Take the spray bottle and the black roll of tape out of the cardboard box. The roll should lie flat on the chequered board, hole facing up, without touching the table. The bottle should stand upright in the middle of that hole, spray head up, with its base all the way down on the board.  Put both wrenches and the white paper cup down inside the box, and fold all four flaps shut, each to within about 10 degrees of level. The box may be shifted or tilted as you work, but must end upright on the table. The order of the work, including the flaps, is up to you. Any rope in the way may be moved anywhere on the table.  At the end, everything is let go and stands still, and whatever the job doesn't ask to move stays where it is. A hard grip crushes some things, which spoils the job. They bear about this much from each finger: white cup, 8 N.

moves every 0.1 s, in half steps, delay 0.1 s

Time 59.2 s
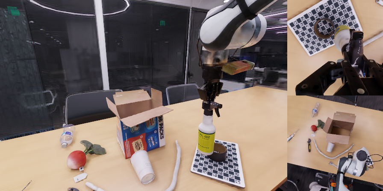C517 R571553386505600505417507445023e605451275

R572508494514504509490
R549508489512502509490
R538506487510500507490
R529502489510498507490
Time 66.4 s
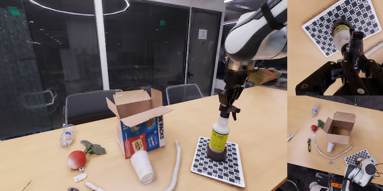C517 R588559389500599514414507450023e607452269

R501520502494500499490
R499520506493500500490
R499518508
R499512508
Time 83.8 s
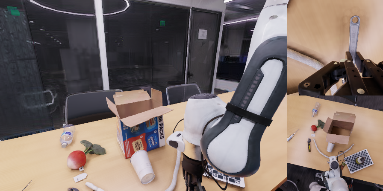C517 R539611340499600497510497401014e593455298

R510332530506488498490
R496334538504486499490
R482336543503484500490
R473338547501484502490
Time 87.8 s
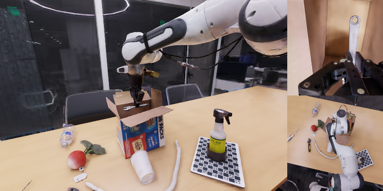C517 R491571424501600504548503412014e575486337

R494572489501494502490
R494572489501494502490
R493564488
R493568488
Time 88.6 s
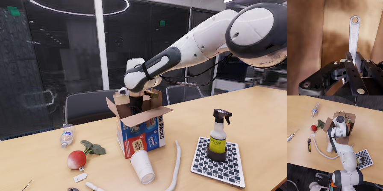C517 R491598424501600504550503413014e573494341

R494546492
R495544494
R495542496504500502490
R495526496
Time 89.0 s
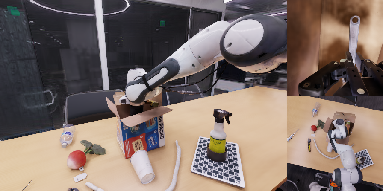C517 R491608424501600505550504413014e571498343

R496528498
R495526496502500503490
R496524498
R495514496
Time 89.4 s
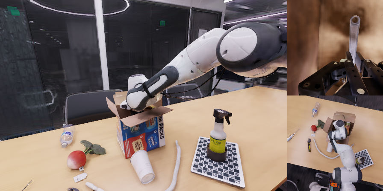C517 R492615425500600507549506413014e571501344

R495510496504498502490
R494506495
R494504495
R495504494
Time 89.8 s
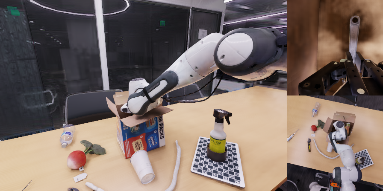C517 R492619425500600508549507413014e570503345

R496504495
R495504496
R495502496
R493496498
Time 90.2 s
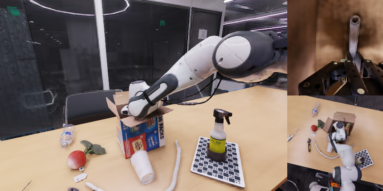C517 R492622425500600508549507413014e570505345

R492492496
R492492496
R492492496
R492492496
R492492496
R492492496
R495492496
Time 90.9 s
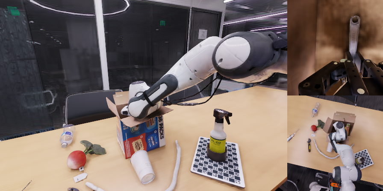C517 R492622425500600509550508413014e570505345

R498492497
R502492496
R503492498
R503492498
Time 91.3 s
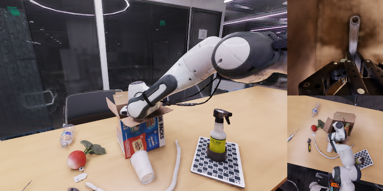C517 R491622425499600509550508414014e569505345

R503492498
R503492498
R503494498
R502496496
R504498495
R504500495
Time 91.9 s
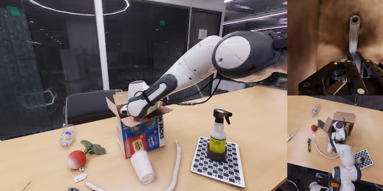C517 R491621426499600509549508413014e569504345

R504502495
R502502496
hold
hold
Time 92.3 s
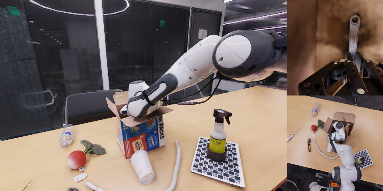C517 R491621425499600508549508413014e569504345

hold
hold
R501498502500500500514
R500498500500500500513
R500500500500500500513
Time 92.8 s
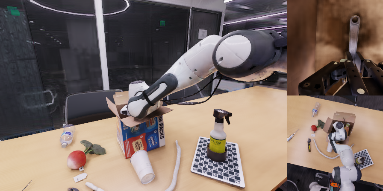C517 R492621425499600509549508413023e569504345

hold
R500504497
R500506497
R500504500
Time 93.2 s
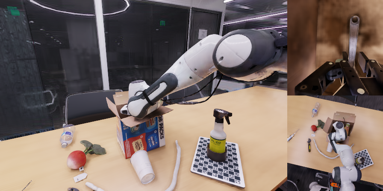C517 R492621425499600509549508413027e569503344

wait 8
R496464498
R495426494497498500500
R493388490494498499500
R494360485492498499500
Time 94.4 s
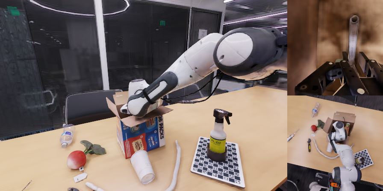C517 R491613425499600507549507413027e570499343

R495344486494498499500
R499342488494498499500
R503342490
R506344491
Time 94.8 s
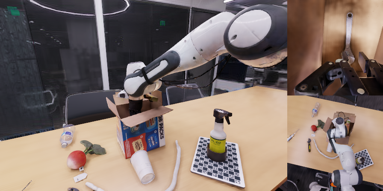C517 R490593424499600505549505413027e572492340

R504344492496498498500
R501342492
R497342490497496500500
R493342490500496503500
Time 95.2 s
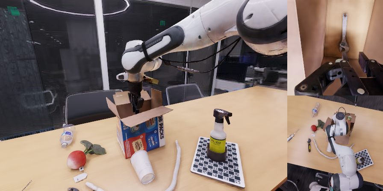C517 R490569423500600504550504414027e574484335

R487352482498498504500
R483362473498502504500
R473390453500510503523
R462414436500516503523
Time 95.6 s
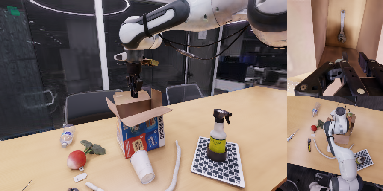C517 R488548419497600504550505414031e575480331

R456450421500524500520
R456474411499528498510
R462492409499530496500
R466504408499532496500
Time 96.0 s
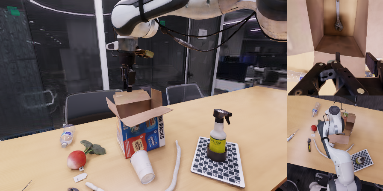C517 R480542407496600503541505409051e574476327

R470506410500532497500
R470506410500534497500
R479504436502526499500
R477502435503526500500
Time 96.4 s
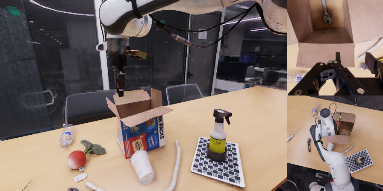C517 R474543394499600501529502404050e573474322

R473504433504528502500
R467506422504532502500
R475504436504526499500
R473506433504526499500
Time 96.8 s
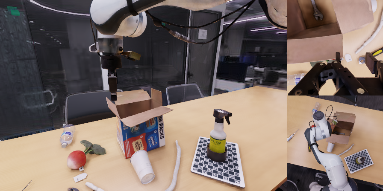C517 R469544384499600501518501402050e572472318

R470510433506528501500
R466514428506532501500
R464524422504534502500
R464532422503536500500
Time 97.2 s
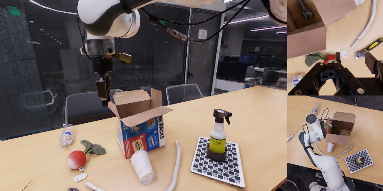C517 R464546373500600501505501400050e570470315

R469534428504534502500
R471542434504534502500
R472550439504536502500
R475552446506534501500
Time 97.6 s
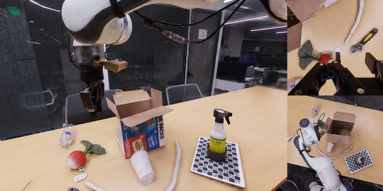C517 R459552361500600500490500401050e568470312

R477562452506534501500
R476572458506534501500
R477578465506532501500
R476588471506532501500
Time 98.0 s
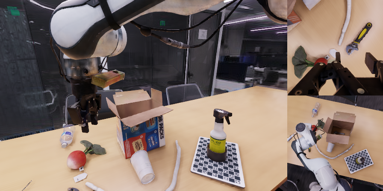C517 R456561352501600499475499403050e566471310

R475592473506532501500
R475596476506532501500
R480572487506524501500
R480572487506524501500
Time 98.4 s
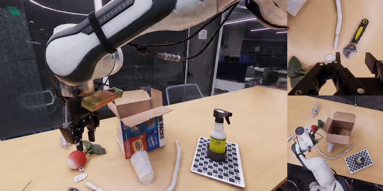C517 R454574347501600497461498408050e563473310

R479574486508526501500
R477584482508528501500
R479570486508522501500
R478574484508522501500
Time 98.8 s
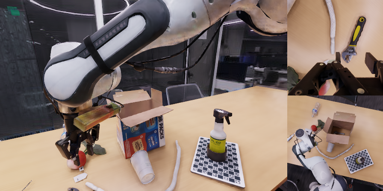C517 R452585343501600496451497413050e559476311

R478578484508524501500
R478582484508526501500
R480572487510520500500
R482566489510518500500
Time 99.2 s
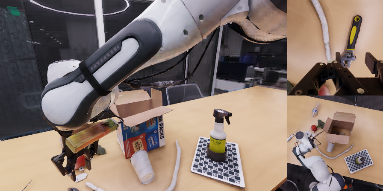C517 R450595339500600496441497419050e556480311

R481556492510516500500
R481548494508516501500
R483544498508514501500
R483538500508512501500
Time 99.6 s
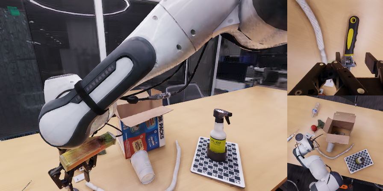C517 R449602336501600496435497424050e553483310

R484532502508510501500
R484528502508508501500
R484526502508508501500
R482524503508506501500
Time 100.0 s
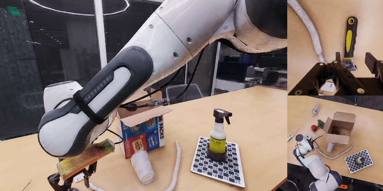C517 R448606335501600496432497427050e551485310

R482526503508506501500
R484520505508506501500
R483516508508504501500
R483510508508502501500
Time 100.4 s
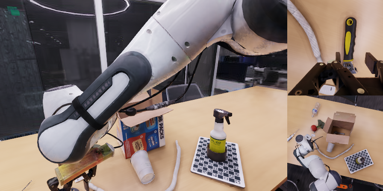C517 R448608334501600496431497428050e550486310

R484508509508502501500
R484508509508502501500
R484508509508502501500
R486506508507500500500
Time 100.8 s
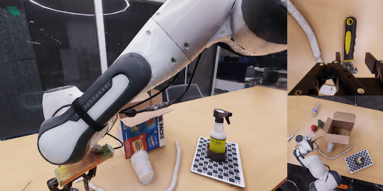C517 R448608335500600497430498428050e550486310

R489506506
R492504503
R498502504
hold
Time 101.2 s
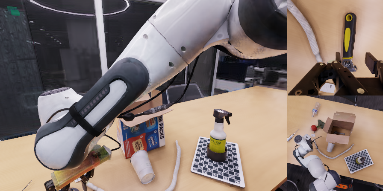C517 R446609335500600500430500428050e549487309

hold
R503498500
R503498498
R503498498
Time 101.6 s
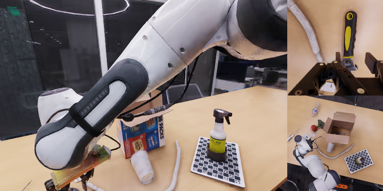C517 R446609335501600500430500428050e549488309

R503498498
R503498498
R503498498
R503498498
R503498498
R503498498
R503498498
R503498498
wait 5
R500522500
R498540501500502503500
R497546500
R496556501
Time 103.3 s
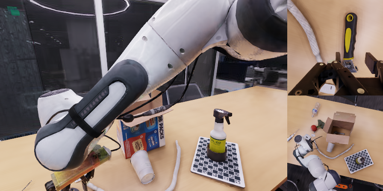C517 R447611335502600499430500428050e548489310

R491556504
R489554506
R488544507
R487538510
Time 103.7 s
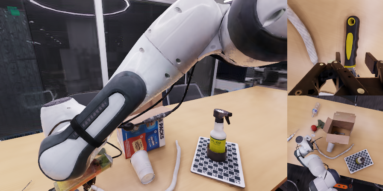C517 R448618334502600498430500428050e547491310

R486534511
R484532512504502505500
R483534510504502505500
R483534510504502505500
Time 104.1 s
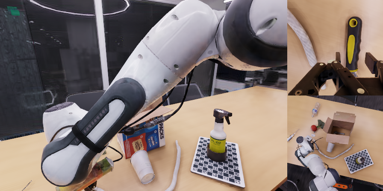C517 R448620334502600498430500429050e546493311

R483532510504502505500
R483526510504502505500
R483520510504502505500
R483516510505502506500
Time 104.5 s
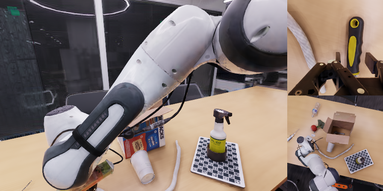C517 R448623334502600497430500429050e545494311

R483514510505502506500
R484514509505500504460
R488514507504502502460
R490510503504502502460
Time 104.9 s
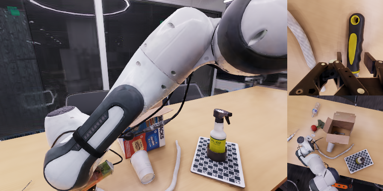C517 R447624335501600499430500429036e545495311

R493506500501502502464
R497502500501500502474
R500502500500500500475
R500502500500500500475
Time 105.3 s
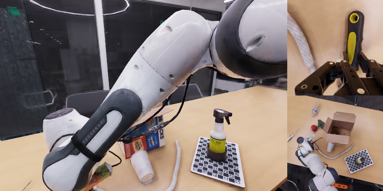C517 R446624335500600499430500429026e545495311

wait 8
R500462500
R500424500
R501386502
R507352502500498500490
R522330506498492497490
R532324509496484495490
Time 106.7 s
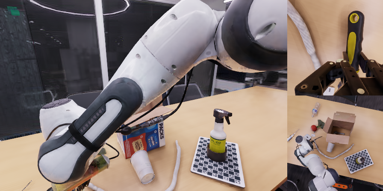C517 R442612338498600502430500429026e547491310

R546324518495474494490
R554330529494466495490
R561332539494460495490
R567334543492454493490
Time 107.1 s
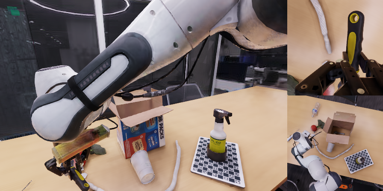C517 R446588346499600505441503419026e555480309

R567334543492452493490
R563334541491450494490
R561340542492448496490
R561348545492448496490
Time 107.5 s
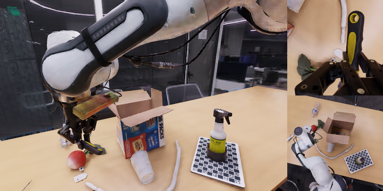C517 R451569355500600506458505409026e561474310

R564362552492448496490
R566376558490448497490
R563398558490452497490
R559416556490456500490
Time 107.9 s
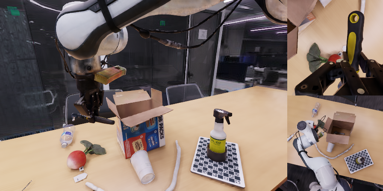C517 R459553368500600507480507402026e566471311

R555430547490460500490
R552442543490460500490
R553448545490462500490
R554450549490462500490
